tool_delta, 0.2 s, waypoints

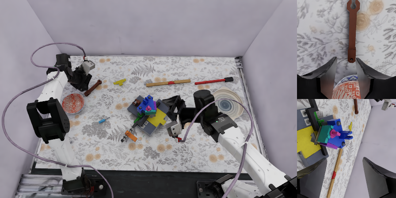R 72 688 307, -86 46 23, -31 -82 48, 65. L -360 840 514, 24 88 42, 80 7 -60, 35. Camera 909, 0 89 46, 100 0 0

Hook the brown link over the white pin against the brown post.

R500500500500500500499 L495508508493500498501
